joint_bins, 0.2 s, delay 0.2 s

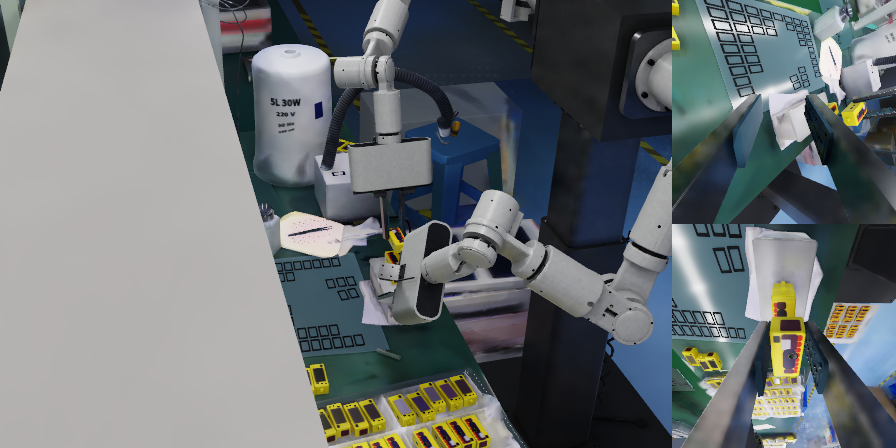R joints 2 106 -30 -48 124 55 144, 418 4 157, -1 29 -96, -100 -2 0, 24. L joints -111 -83 109 -103 -51 86 -17, 485 194 163, 21 -72 -66, -34 -69 64, 34. Camera 848 1415 1064, -18 -84 -52, -98 22 0

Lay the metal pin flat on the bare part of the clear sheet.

128 128 126 128 130 127 128 0 127 123 178 140 179 132 140 72
